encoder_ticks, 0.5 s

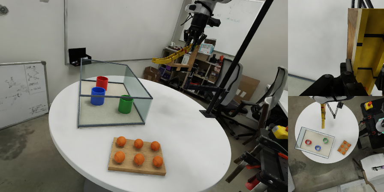R joints -6 34 -30 -87 18 117 -112, 607 -341 341, -1 0 -100, -96 29 1, 29. Camera 342 450 397, 45 -78 -44, -77 -58 25
1982,2433,1708,1058,2252,3376,771,29

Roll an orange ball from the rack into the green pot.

1983,2420,1704,1076,2244,3346,777,53
